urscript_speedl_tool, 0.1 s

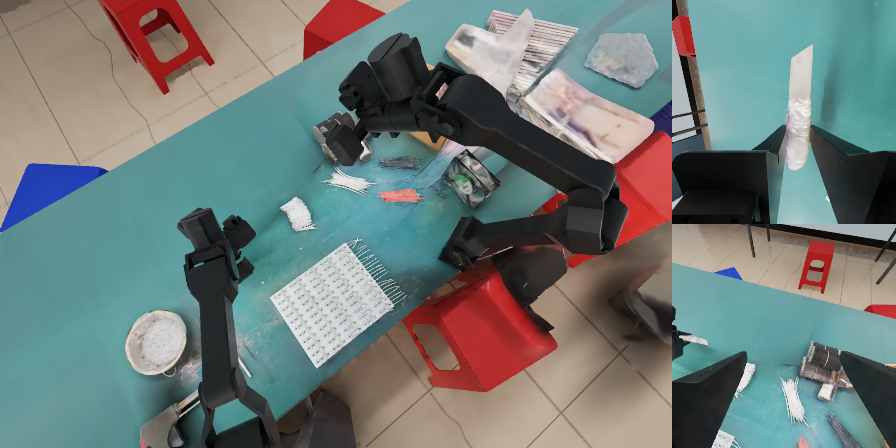R 9 491 378, -63 64 44, 56 -2 83, 86. L -292 722 205, -38 79 48, 53 61 -59, 17. Camera 785, 0 95 32, 100 1 0

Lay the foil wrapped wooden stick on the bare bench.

speedl(in_tool([0.000, 0.000, 0.000, 0.00, 0.00, 0.00]), a=5) # right
rq_move(0) # right
speedl(in_tool([0.015, -0.045, 0.127, 0.10, 0.09, 0.16]), a=5) # left
rq_move(255) # left
